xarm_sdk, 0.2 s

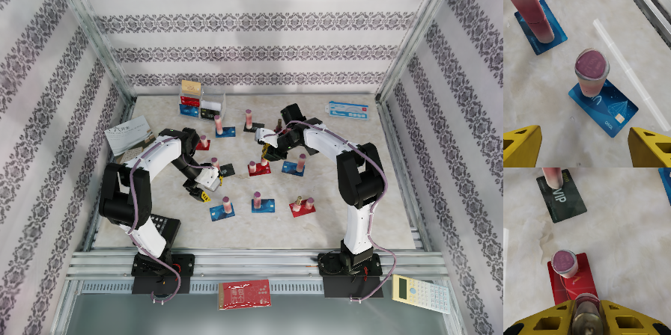R 377 -35 95, 8 65 -75, 100 -9 3, 14. L 224 143 104, -31 -54 -79, -86 52 -2, 57. Camera -174 0 957, 50 1 -87, 0 -100 -2
right.set_servo_cartesian([377.2, -35.3, 94.7, 177.7, -41.1, 86.3])
right.set_gripper_position(128)
left.set_servo_cartesian([223.5, 143.0, 103.7, -178.8, -38.2, -121.8])
left.set_gripper_position(520)

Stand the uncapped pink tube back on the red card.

right.set_servo_cartesian([369.4, -38.8, 78.8, 180.1, -39.5, 84.8])
right.set_gripper_position(0)
left.set_servo_cartesian([215.8, 140.2, 108.3, -180.6, -39.7, -119.7])
left.set_gripper_position(529)
